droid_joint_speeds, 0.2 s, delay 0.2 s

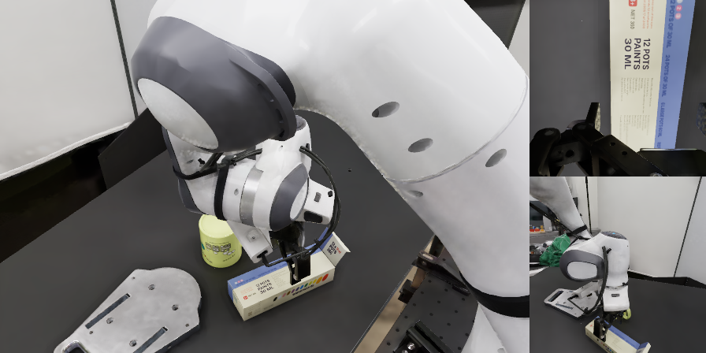R joints 22 45 -31 -135 74 159 40, 396 -165 69, -2 -1 -100, 91 -42 -1, 88. Camera 58 344 851, 45 -59 -67, -80 -60 0

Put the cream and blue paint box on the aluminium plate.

[-0.06, 0.05, 0.04, 0.04, 0.10, 0.01, -0.10, 0.00]
